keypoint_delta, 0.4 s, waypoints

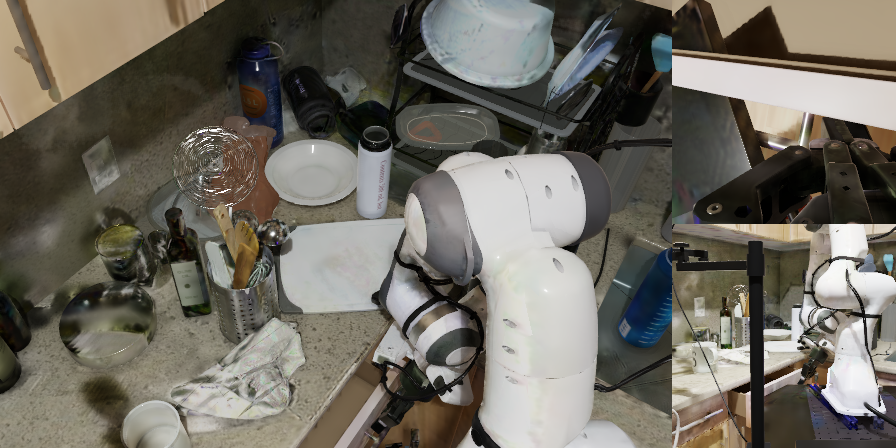R 85 1135 531, -54 79 -27, 34 50 80, 1. Camera 1206, 0 73 68, 100 0 0

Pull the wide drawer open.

R505503496505503501502499494
